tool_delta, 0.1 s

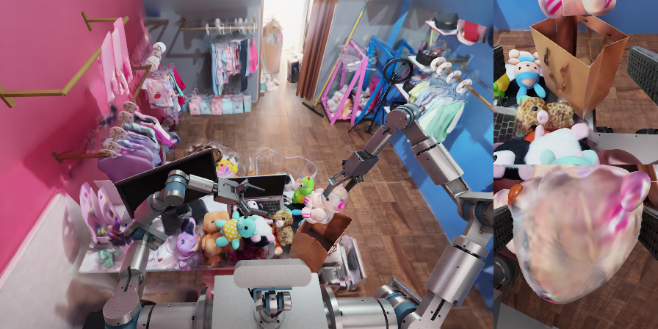R 327 776 534, -25 97 -3, 91 25 33, 86. L 66 815 523, 85 52 6, 6 1 -100, 92. Camera 1290, -1 75 66, 100 1 0

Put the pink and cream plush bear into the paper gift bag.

R497523531471484521481 L497501502500499500501
